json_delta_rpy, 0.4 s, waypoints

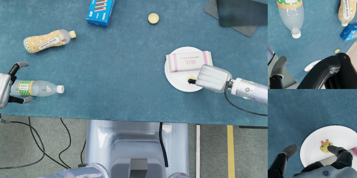R 333 -226 68, 3 -1 -100, 28 96 0, 63, tips 6 85 129, -3 137 144, -12 77 84, -30 81 77, -49 79 77. L 266 396 181, 39 -53 -75, 90 8 42, 101, tips 7 63 137, 13 155 141, 24 86 75, 39 85 65, 53 88 52. Camera 146 13 849, 19 3 -98, 9 -100 -1

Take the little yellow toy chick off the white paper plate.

{"right": {"position": {"x": 29.6, "y": 28.7, "z": -32.0}, "rotation": {"roll": 0.0, "pitch": -0.2, "yaw": 0.0}, "grip": 0.60, "thumb": {"thumb_x": -0.1, "thumb_y": -1.0, "thumb_z": 1.0}}}
